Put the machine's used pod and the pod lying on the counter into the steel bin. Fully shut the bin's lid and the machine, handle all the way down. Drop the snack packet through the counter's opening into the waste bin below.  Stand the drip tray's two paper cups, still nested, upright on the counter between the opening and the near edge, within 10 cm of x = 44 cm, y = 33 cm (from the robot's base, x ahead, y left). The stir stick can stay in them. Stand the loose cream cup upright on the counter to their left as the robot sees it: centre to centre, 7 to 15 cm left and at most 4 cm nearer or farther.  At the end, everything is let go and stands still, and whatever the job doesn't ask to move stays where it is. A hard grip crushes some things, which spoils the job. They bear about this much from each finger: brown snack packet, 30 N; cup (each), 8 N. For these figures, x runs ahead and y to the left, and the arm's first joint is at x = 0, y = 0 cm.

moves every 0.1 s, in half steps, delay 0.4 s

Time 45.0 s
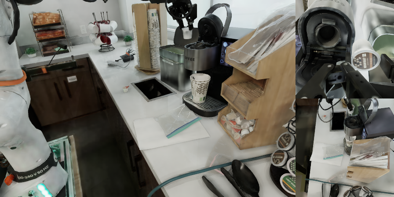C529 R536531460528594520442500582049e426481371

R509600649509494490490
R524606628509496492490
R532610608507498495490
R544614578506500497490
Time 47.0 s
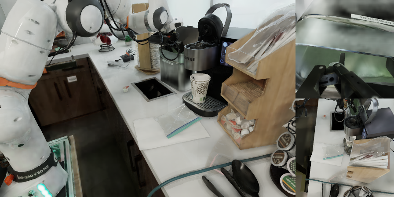C529 R536576503533591525439500579066e441503394

hold
hold
hold
hold
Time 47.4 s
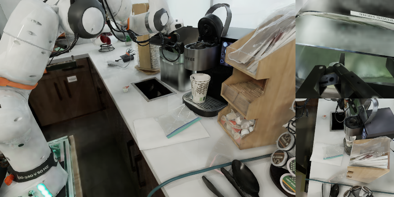C529 R536577504534591526439500579066e442504394

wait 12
R495484495
R490468491502498500500
R483434485
R476408478502496500500
R471374470504494497500
R467352463505492495500
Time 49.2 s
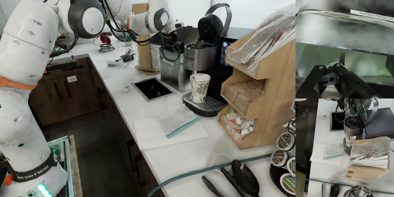C529 R537576504534590526439500579066e441503394

R488340466512492488460
R511340468519490481460
R547356480526490473460
R578372495533488466460
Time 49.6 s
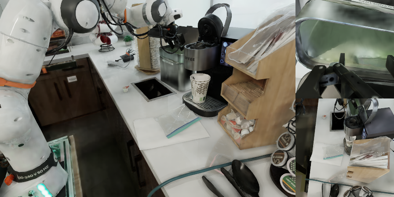C529 R536559503538588528439501579066e438498390

R611416518529490469460
R634450538524490474464
R645490557519492481474
R652514574516492485483
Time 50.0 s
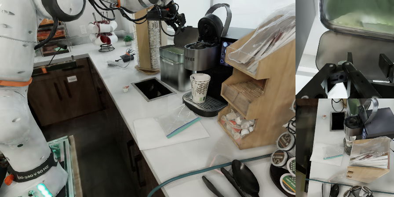C529 R542534500550578538438501579036e435492386

R625548568512492490493
R594570555509492492500
R553576538507494495500
R524566524507494495500
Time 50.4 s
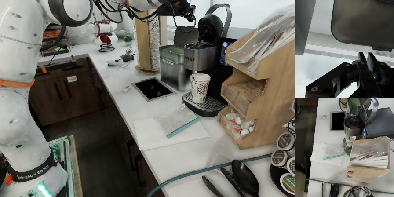C529 R559528503557568545437501578000e441499388

R490530504505494495500
R463504484
R437498466
R419498451
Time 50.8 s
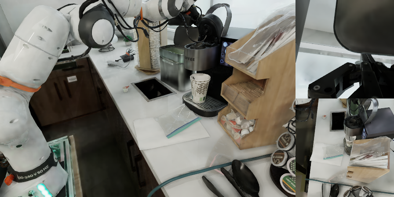C529 R569541508558566548436500577000e449510394

R408502438
R403508429
R400516424
R400522424
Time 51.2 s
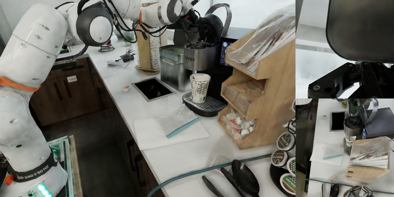C529 R564540509559563551435500576000e446506392

R404510423
R408496426496502503500
R432454436
R455420447497502505500
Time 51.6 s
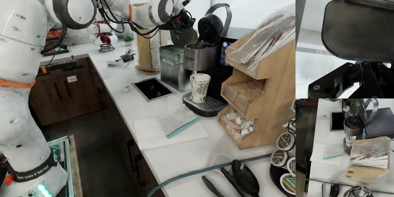C529 R553541502558564551434500575000e438494385

R473412460
R483420468495500507500
R486452480495496505500
R490478491497496505500
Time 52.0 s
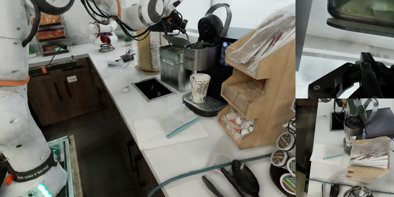C529 R543537495558564550435500576000e430486379

R496496499499494504500
R496504503499494504500
R496504503499494504500
R496504503498494502500
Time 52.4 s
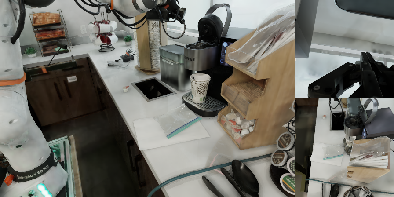C529 R541527491559566548437500577000e425482375

hold
hold
hold
hold
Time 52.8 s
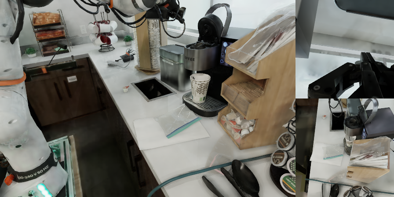C529 R541527491557566548436500577000e425482375

hold
hold
R511486496500502500500
R521472490
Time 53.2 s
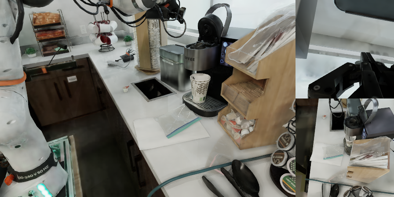C529 R540527491556567549435500576000e425482375

R539446479500506500500
R554424471500508500500
R574398459500512500500
R589380452500512500500
R608384441500514500500
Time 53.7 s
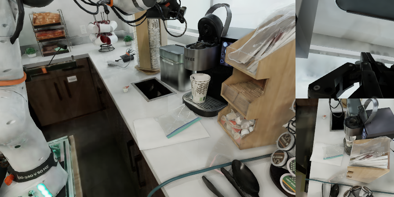C529 R542525489557567548435500576000e426482374

R624396430500514500500
R639426420502514498500
R647450412502514498500
R643488419502512498500
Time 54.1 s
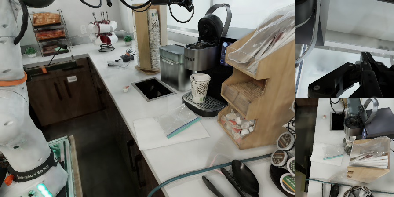C529 R552509481559568544440500580000e429483374

R632512429502510498500
R601546461
R571568486
R516550489
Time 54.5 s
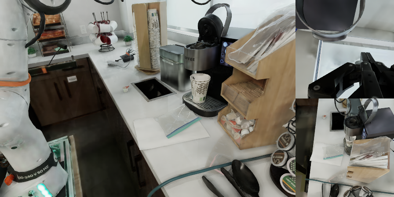C529 R571500465562568539446500584000e437488374

R475520482
R439494466
R414484448
R396492434
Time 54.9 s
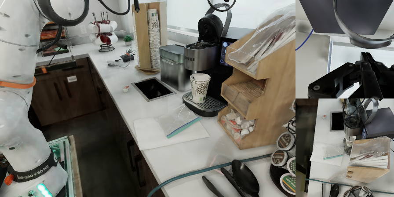C529 R583509459562569538448499586000e443492374

R386506428
R384524424
R384540424
R386556426
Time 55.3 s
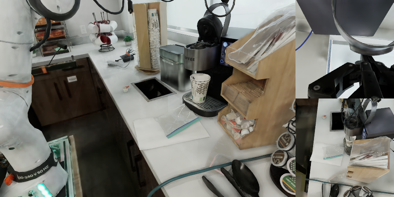C529 R577507456563567540448499585000e437487371

R390562427
R397564428
R403564429
R410562434
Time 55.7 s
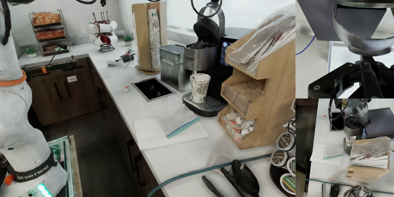C529 R564509449563567539447499585000e423479365

R416560437
R428558443
R438554448
R450546454
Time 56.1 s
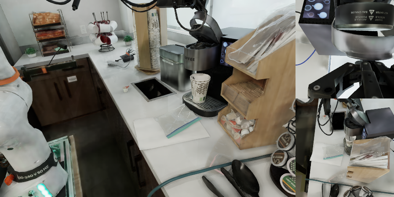C529 R552518442562568539447499585000e411474360

R459540460501502496500
R470532469501502496500
R480528475503502493500
R487522482503502493500
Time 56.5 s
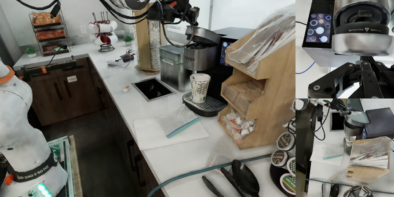C529 R543528437561569538447500585000e404473357

R489522486503502493500
R492518489503502495500
R496516490503502495500
R496508490503502495500
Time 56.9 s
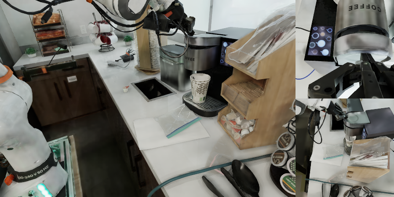C529 R540534434561569538447500585000e401472356

R496508490
R496508490
R496508490
R496508490
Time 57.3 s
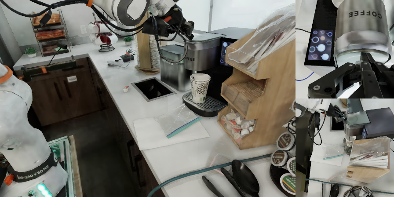C529 R540536434562568538448500585000e401472356

R496508490
R494510491
R495510493
R495510493
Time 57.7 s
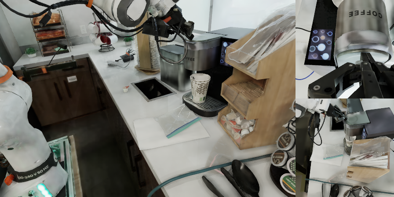C529 R540536434563567538448500585000e401472356

R495510495
R495510495
R495510495
R495510495
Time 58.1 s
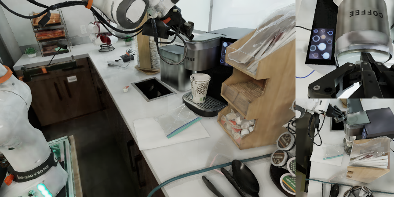C529 R540536434564566539448500585000e401472356

R486496490
R477482484
R448488468497500505540
R421494454497500507540
R421538451497500507540
R431578449497500507540
R462620458496498503540
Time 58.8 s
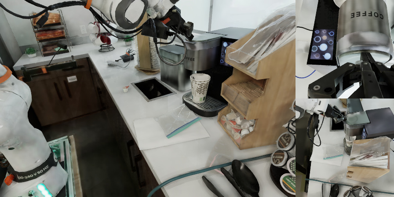C529 R538536432564567538449500586002e398472354

R495644470500498498540
R520642485501500496540
R528604497499500496538
R534572507499500496529
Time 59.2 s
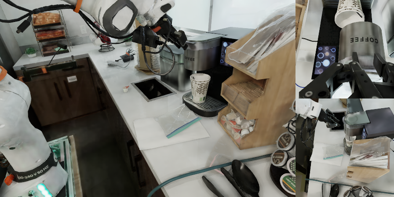C529 R528548424560571537449499586037e395472352

R535542512499500494520
R533524513501498494511
R533508515501498492500
R535500516501498492500
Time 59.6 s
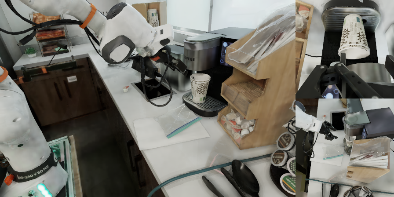C529 R528570419559572536449499586072e403472352

R535498516503498491500
R534494519503498491500e536508496
R535516516503498491500
R533520517505500491500
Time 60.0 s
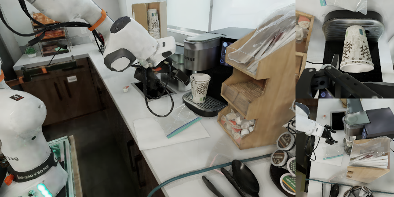C529 R528577418559572536449499586084e411474353

R529522517505500493500e556518497
R523512518507500493500e546514496
R520500523507498495500
R520486523509500494500
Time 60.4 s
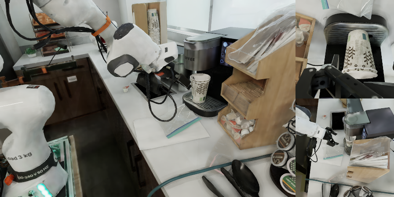C529 R530582417560572535449501586084e416475353

R524472522509500492500
R528464524509500492500
R526462524509500492500
R526460524509500492500
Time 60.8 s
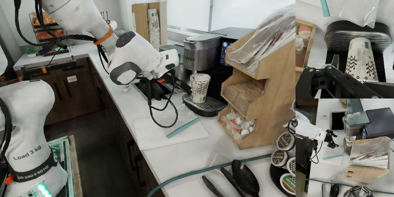C529 R530588417559573534448501586084e421476353

R526466520507500493500
R521474515505500495500
R512486508
R505494505
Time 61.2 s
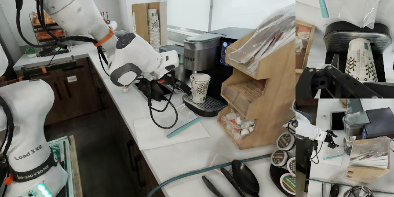C529 R531587418560572535448501586084e422477353

hold
hold
hold
hold
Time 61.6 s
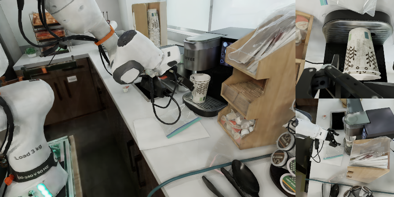C529 R534583420562569537449500586084e422477352

hold
R505512503
R512524508
R521538519
R531550529
R544546535
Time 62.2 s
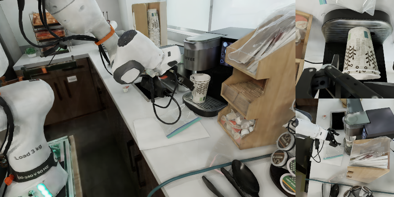C529 R534584420562569537449500586084e423477353

R555540537
R563526536
R569510535
R569500535
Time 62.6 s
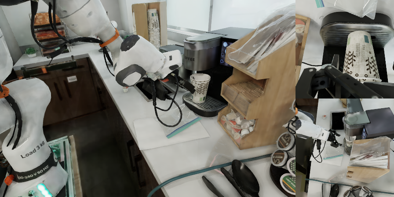C529 R536590423561570537449500586084e429480355

R565492536
R552490530
R539488524
R527488518
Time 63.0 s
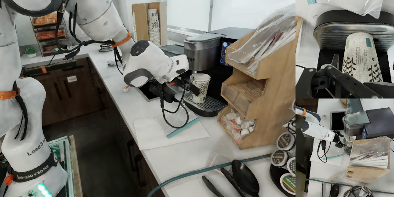C529 R543594427561570537449500586084e437485359

R520486513
R516486511
R514486510
R512486510500498502495
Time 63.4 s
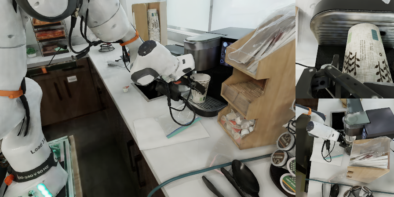C529 R549595430562569536449501586084e441487362

R510484509500498502495
R508484509
R507484507e500500498
R505478507e496496499
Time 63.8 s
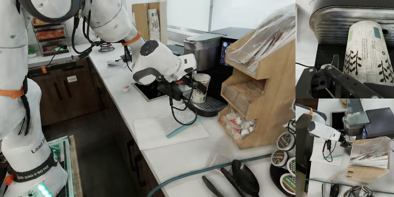C529 R550595431562569536449501586083e441488363

R506470509
R504466510
R502466502
R498464498
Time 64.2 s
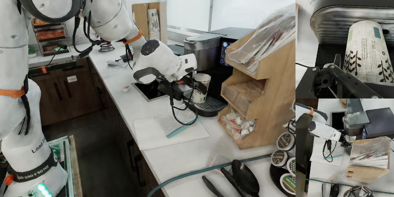C529 R551595431562570535449501586078e441488363

R494462499
R493466497
R491472497
R491480495
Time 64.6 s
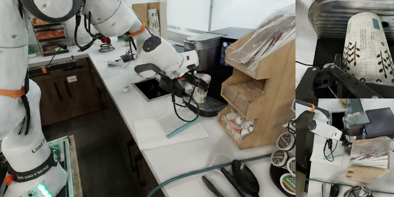C529 R552592432561570537449500586078e440487364

R493484493
R493488493
R493488493
R493488493
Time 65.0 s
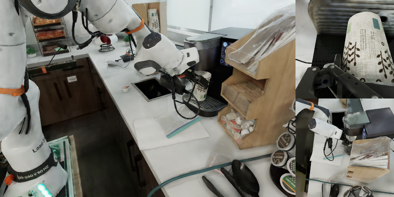C529 R552589433562570537448500586078e438486365

R493490495
R493496495
R493500495
R495504497
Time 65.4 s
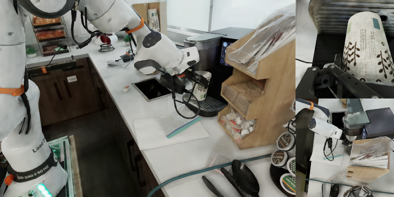C529 R552588432561570537448500586078e438486365

R498504498
hold
hold
hold
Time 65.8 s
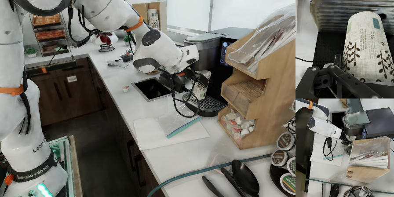C529 R551587432561570537448500586078e436485365

hold
R491498495
R482496489
R460492478
R444486467
R416482470499496496500
R395482477499492496500
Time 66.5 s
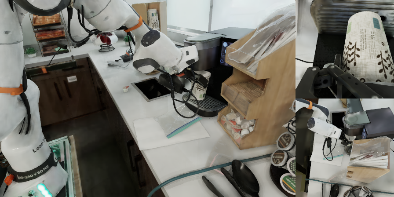C529 R550588432561570537448500585078e436484363

R374488497499486496500
R362494513499484496500
R362500534499484496500
R368502549499484496500
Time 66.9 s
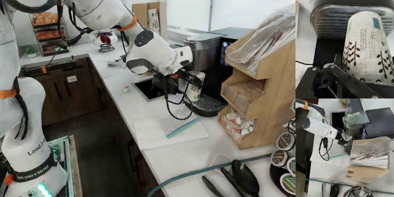C529 R541587429559570539446499584078e432481357

R377502563499482496500
R386500572501482496500
R391498575501484496500
R396498578503484495500
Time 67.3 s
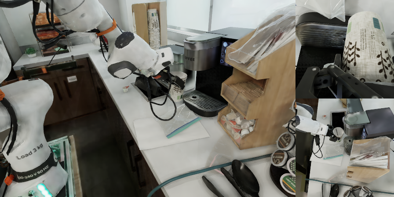C529 R520588434554572544437499578078e425478352

R394496581504484497500
R393496585506484497500e471494535
R393496585506484497500
R391496585504484497500
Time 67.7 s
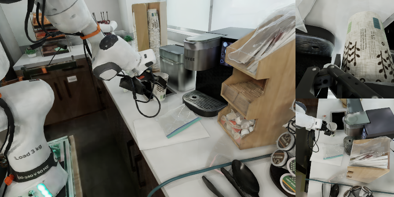C529 R501591445548573548429501570078e421477354

R394498581503486495500
R402496579503486495500
R422502568505488495500
R439508557506492497500
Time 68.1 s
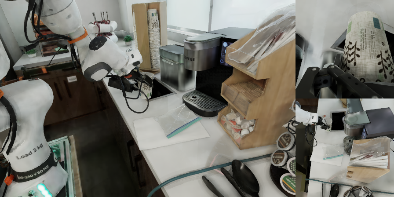C529 R483594457541575553421500562078e417476360

R464518539508496497500
R482528527508500499500
R497532519508500501500
R503536516507500503500e605538511
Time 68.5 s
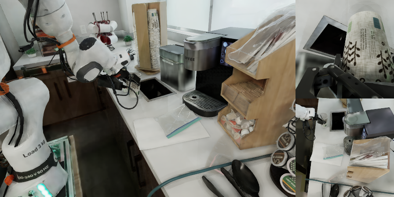C529 R469596466537575554416502555078e413476367

R507530515507500503500e605538507
R507524519509500503500
R504512524508500501506
R502504522508500501506
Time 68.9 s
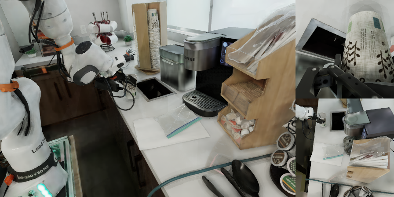C529 R466600467538575555416502554078e416477370

R503498520508502501500
R503494520508502499500
R505492519508502499500
R503492520508502499500
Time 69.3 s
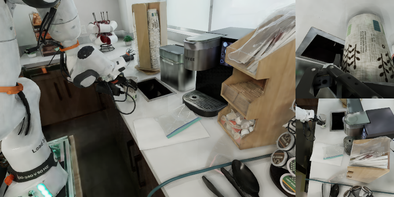C529 R466604467537575555416502554084e424480371

R503492520508500499500
R501494518506500501500
R500498512
R503498506
